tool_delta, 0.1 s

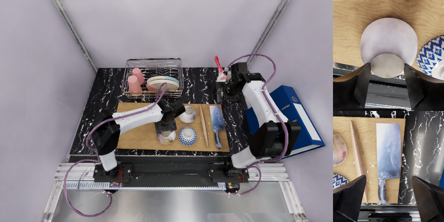R 311 672 457, 0 91 40, 100 -1 1, 77. L -16 765 324, -7 97 24, 98 1 22, 55. Camera 854, -1 86 51, 100 1 0

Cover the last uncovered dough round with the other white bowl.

R500500500500500500501 L497499507500499500486
